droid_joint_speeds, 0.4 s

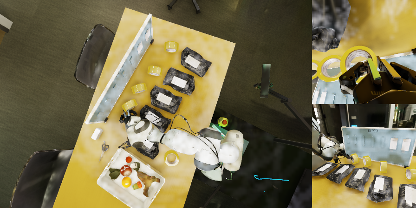R joints 19 29 -7 -103 -66 148 102, 746 98 52, 59 -40 -71, 56 83 0, 22. Camera 529 31 1432, 3 -6 -100, -89 -46 0

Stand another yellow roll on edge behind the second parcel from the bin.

[0.00, 0.00, 0.00, 0.00, 0.00, 0.00, 0.00, 0.48]
